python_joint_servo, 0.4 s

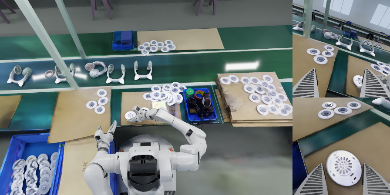R joints -37 -33 -55 -111 47 -58 -1, 497 117 21, 35 59 -73, 86 -51 -1, 97. L joints 140 -18 -10 -167 -16 32 -10, 352 276 186, 92 4 -39, 16 -94 28, 119. Camera -194 -31 1414, 53 1 -85, -2 -100 -3
right.servo_j([-0.646, -0.578, -0.961, -1.944, 0.825, -1.020, -0.009])
right.gripper.move(0.097)
left.servo_j([2.444, -0.312, -0.176, -2.906, -0.276, 0.556, -0.177])
left.gripper.move(0.119)

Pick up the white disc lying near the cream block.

right.servo_j([-0.645, -0.578, -0.962, -1.943, 0.825, -1.018, -0.010])
right.gripper.move(0.089)
